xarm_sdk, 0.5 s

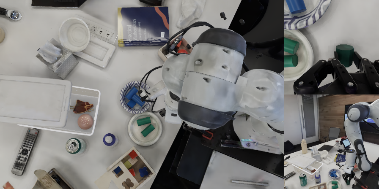R 301 32 34, -2 0 -100, -55 -84 1, 37. Camera 355 257 1264, 7 -19 -98, -93 -38 0
arm.set_servo_cartesian([300.6, 31.9, 34.4, 179.4, 0.7, -33.1])
arm.set_gripper_position(358)

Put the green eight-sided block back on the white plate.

arm.set_servo_cartesian([314.8, 81.0, 117.5, 179.9, 0.5, -33.4])
arm.set_gripper_position(8)
